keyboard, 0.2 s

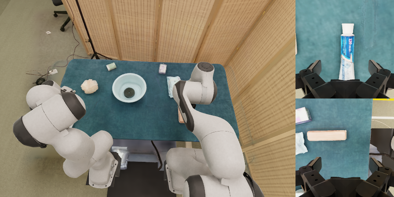R 260 892 439, 1 100 -4, -5 -4 -100, 85. L -512 1088 473, 0 100 0, 91 0 -42, 85. Camera 1196, 2 89 46, 100 -2 0

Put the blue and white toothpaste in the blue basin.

L> d2 f31 s2
